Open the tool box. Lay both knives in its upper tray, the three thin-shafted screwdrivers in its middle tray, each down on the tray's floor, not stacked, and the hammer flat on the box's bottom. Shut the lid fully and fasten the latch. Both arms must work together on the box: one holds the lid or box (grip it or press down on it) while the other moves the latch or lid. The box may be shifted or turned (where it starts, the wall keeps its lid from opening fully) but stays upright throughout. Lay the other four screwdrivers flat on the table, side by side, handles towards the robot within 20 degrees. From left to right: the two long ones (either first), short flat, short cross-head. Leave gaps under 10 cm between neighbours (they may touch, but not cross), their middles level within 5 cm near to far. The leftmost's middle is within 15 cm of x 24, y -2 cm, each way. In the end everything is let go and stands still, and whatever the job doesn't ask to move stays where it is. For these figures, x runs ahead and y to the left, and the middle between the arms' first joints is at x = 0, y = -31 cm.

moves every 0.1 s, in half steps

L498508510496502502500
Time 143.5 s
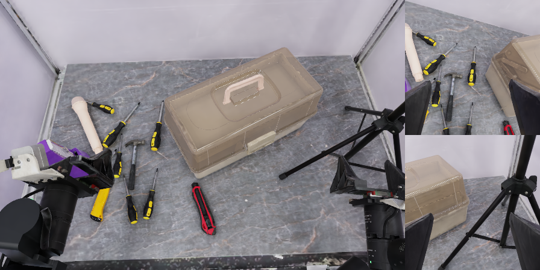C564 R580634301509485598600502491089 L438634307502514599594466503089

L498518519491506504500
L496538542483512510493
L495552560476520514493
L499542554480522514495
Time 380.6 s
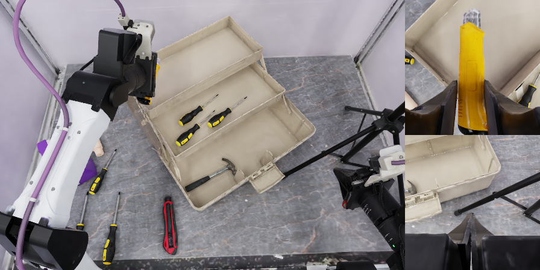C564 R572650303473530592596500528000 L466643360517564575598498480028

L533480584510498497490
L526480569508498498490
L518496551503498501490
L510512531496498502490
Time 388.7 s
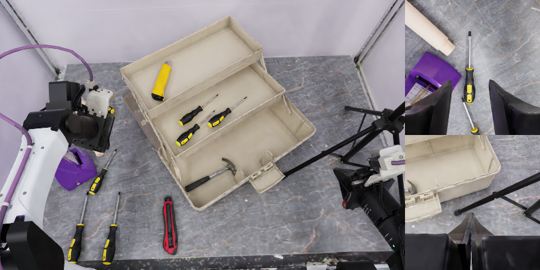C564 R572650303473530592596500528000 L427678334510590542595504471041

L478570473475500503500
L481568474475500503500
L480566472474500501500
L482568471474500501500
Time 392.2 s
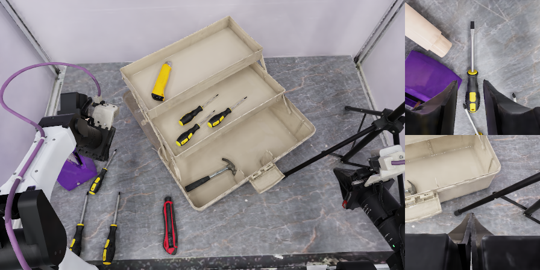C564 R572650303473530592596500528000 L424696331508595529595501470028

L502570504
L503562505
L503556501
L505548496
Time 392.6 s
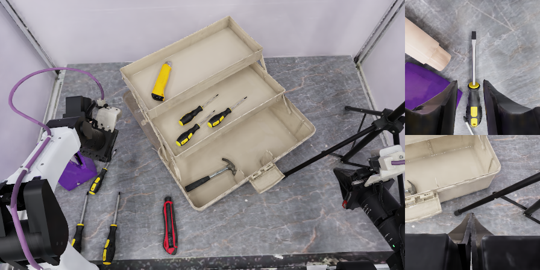C564 R572650303473530592596500528000 L424701332508595529595501469028

L504544494
L504544494
L505548491
L506550490493502499500
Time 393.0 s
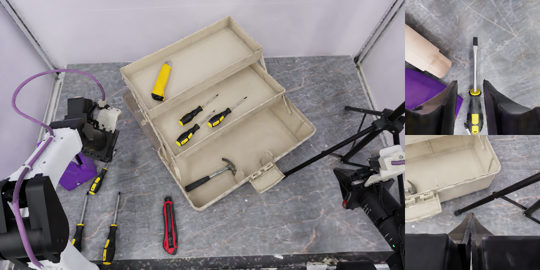C564 R572650303473530592596500528000 L424704333508595530595502469028

L506544488493502499500
L506540488
L506536488
L506534488
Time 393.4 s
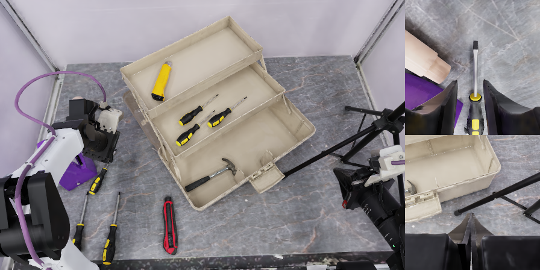C564 R572650303473530592596500528000 L424705334508595529595502469028

L505532487
L506532484493500499495
L506530484493500499495
L506530484493500499500
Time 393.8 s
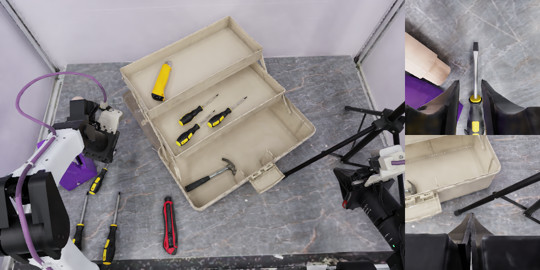C564 R572650303473530592596500528000 L424707333508595529595502469023

L507526486
L505516491
L504506498
L501500502502500499493
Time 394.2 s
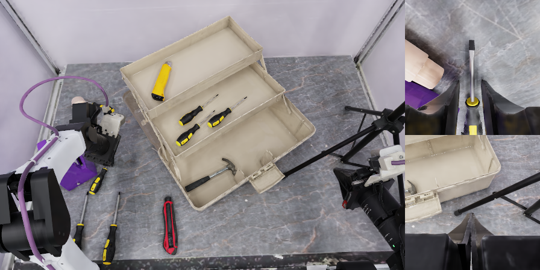C564 R572650303473530592596500528000 L424709332508596526595500469022

L503500501502500499493
L503500501502500499495
L502500499
hold
hold
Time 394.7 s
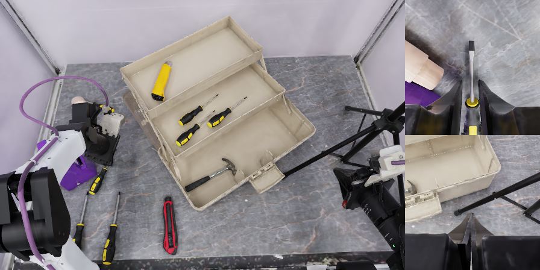C564 R572650303473530592596500528000 L424709332508596526595500469017

L502500499500500500484
L502500499500500500484
L502500499500500500490
hold
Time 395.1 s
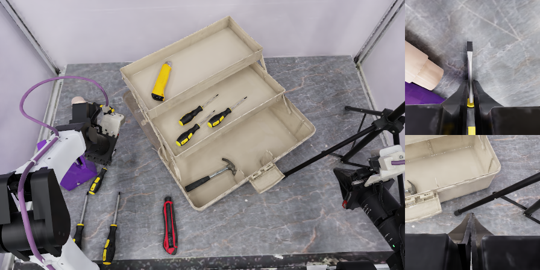C564 R572650303473530592596500528000 L424709332508596527595500469004

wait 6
L502494499
L502486499
L505470497
L506452495
L516430488500496500497
L524408482
L534390484505492502497
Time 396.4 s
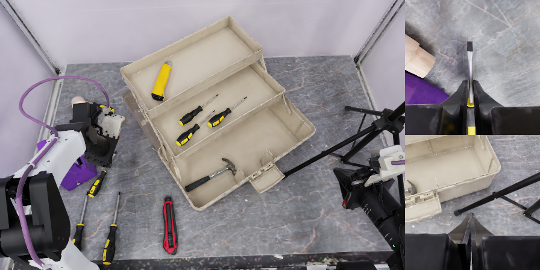C564 R572650303473530592596500528000 L426706329508597524595500469005

L540384481507490501497
L534400484507488501497
L525420483504488500497
L513444489502490499497
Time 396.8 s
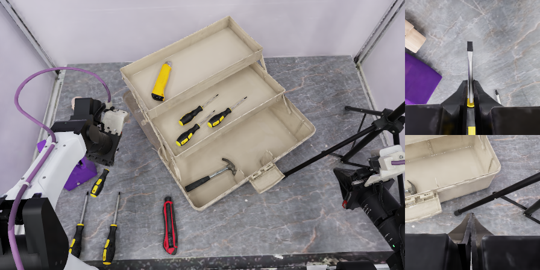C564 R572650303473530592596500528000 L431695326508596526596500471005

L505458497502492499496
L504462503503494501497
L503462507504494500497
L503460510506496499497
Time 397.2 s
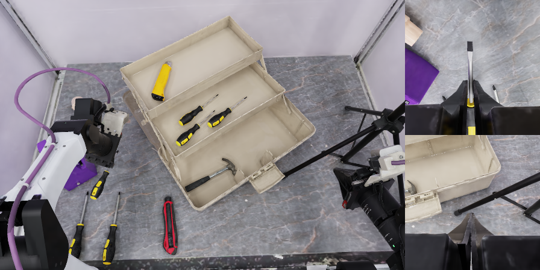C564 R572650303473530592596500528000 L431695325507597524596500472005

L503462512506496499497
L503466512506496499497
L503476505
L502488499
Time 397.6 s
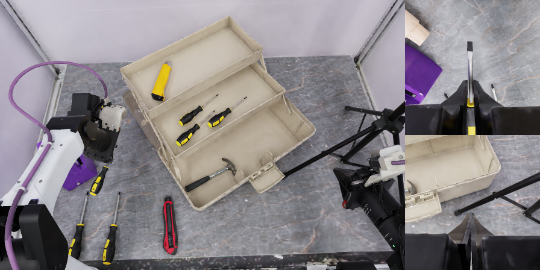C564 R572650303473530592596500528000 L431690326507596527597501474005

L501498497
hold
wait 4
L507502492501498502497
L515504480501496502496
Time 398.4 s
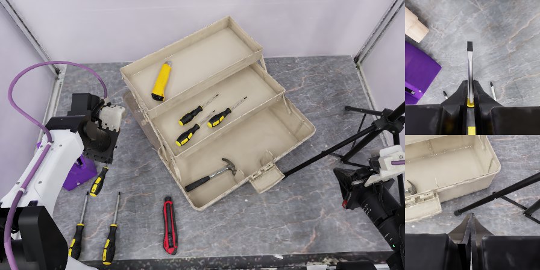C564 R572650303473530592596500528000 L432690326506596527597501475005

L532504456500488500496
L543508433500482500497
L539512433500482500497
L540514430500478500497
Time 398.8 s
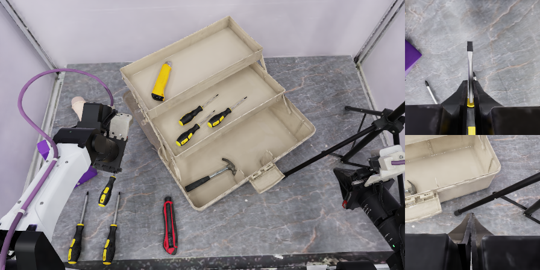C564 R572650303473530592596500528000 L438689318505596528598501478005

L540516430500474500497
L536520432498474501497
L541520427498474501497
L540520426498472501497
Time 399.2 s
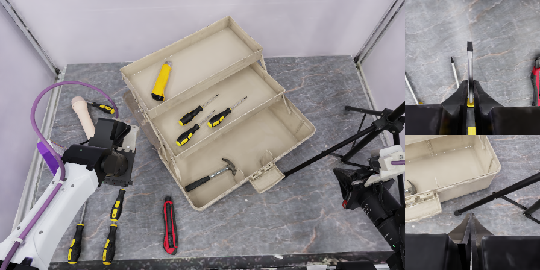C564 R572650303473530592596500528000 L446689309503595530599501487005

L534524428496472502497
L528534429495474503497
L521546432495474503497
L508566438493480503497
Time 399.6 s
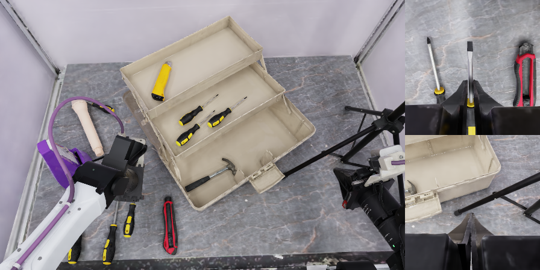C564 R572650303473530592596500528000 L452691299501595530600501495005

L499574452495484503497
L492560475497488504497
L493554490501492502496
L496546497
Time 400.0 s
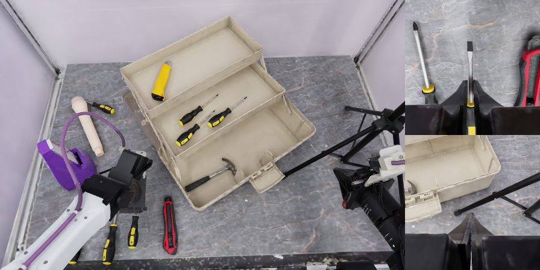C564 R572650303473530592596500528000 L452698294499596528600501500005

L497550495
L496546491
L494544492
L492542493
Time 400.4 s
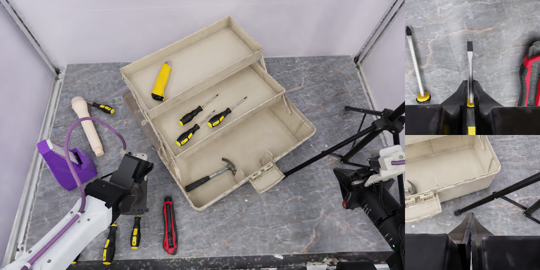C564 R572650303473530592596500528000 L453702295500595530600500500005

L491544491495498504497
L490544489494498505497
L490542489494498505497
L490538489495498504497
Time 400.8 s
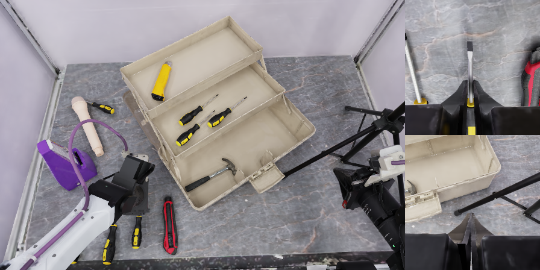C564 R572650303473530592596500528000 L453705295500595530600500500005

L489532487495498504496
L489528487495498504496
L489526487495498504496
L489526485494498505496
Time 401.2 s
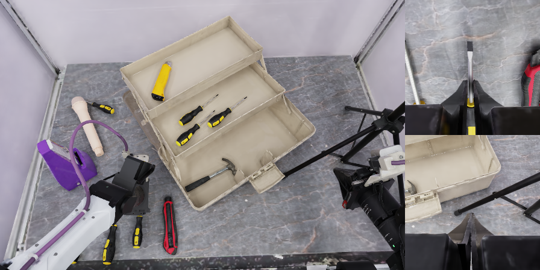C564 R572650303473530592596500528000 L453705295500595531600500501005

L489526485494498505514
L489522485494498505514
L493514490497500504512
L496504497
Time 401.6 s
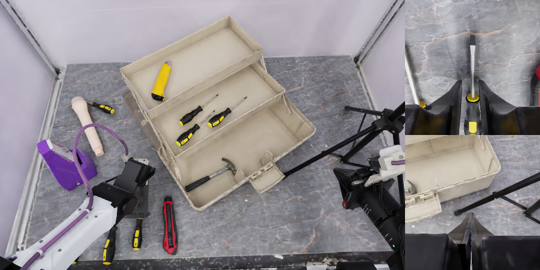C564 R572650303473530592596500528000 L451708293498596528600502501017

hold
hold
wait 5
L501488502
L501476502
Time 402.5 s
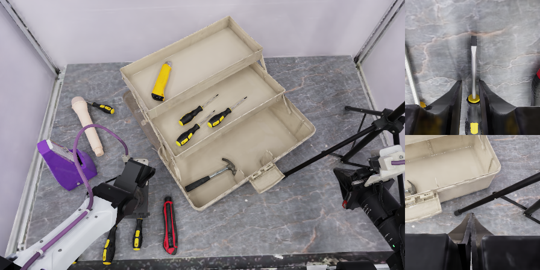C564 R572650303473530592596500528000 L451709293497596528600502501017

L502446499500500500509
L502418499500500500509
L514404493511498499514
L522408481516496501508
